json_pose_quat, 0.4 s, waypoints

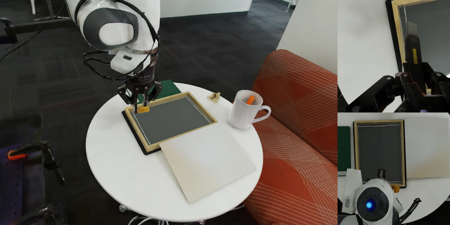R 495 88 105, -1 2 -100, 99 -12 -1, 25. Camera 326 -390 551, 37 64 -67, 90 -43 9
{"arm": {"position": [0.495, 0.088, 0.105], "rotation": [0.011, -0.749, -0.662, -0.003], "gripper": 0.025}}

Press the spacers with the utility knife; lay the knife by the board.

{"arm": {"position": [0.499, 0.088, 0.097], "rotation": [0.002, -0.751, -0.661, 0.001], "gripper": 0.001}}
